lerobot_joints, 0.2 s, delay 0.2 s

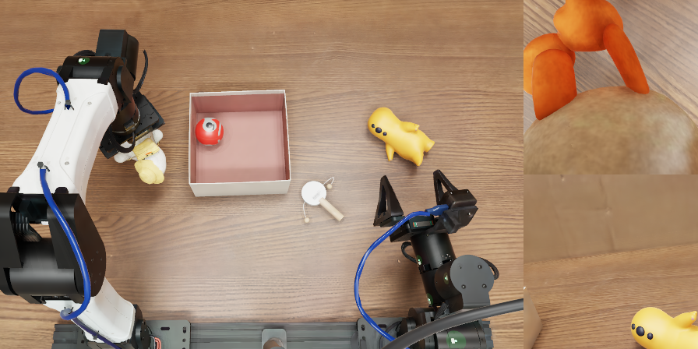R joints 2 2 1 -3 -8 10, 245 -222 193, 98 16 -6, 15 -97 -18, 93. L joints -1 105 83 -65 -8 -39, 357 262 117, 7 12 -99, 60 -80 -6, 69. Camera 29 33 895, 31 -1 -95, -1 -100 1
{"right_j1.pos": 1.8, "right_j2.pos": 1.7, "right_j3.pos": 0.9, "right_j4.pos": -3.2, "right_j5.pos": -8.0, "right_j6.pos": 9.8, "right_grip.pos": 100, "left_j1.pos": -1.5, "left_j2.pos": 104.9, "left_j3.pos": 83.4, "left_j4.pos": -64.6, "left_j5.pos": -7.6, "left_j6.pos": -38.5, "left_grip.pos": 74}

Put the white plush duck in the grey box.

{"right_j1.pos": 1.8, "right_j2.pos": 1.7, "right_j3.pos": 0.9, "right_j4.pos": -3.2, "right_j5.pos": -8.0, "right_j6.pos": 9.8, "right_grip.pos": 100, "left_j1.pos": -10.6, "left_j2.pos": 102.8, "left_j3.pos": 90.7, "left_j4.pos": -69.1, "left_j5.pos": -4.8, "left_j6.pos": -24.3, "left_grip.pos": 67}
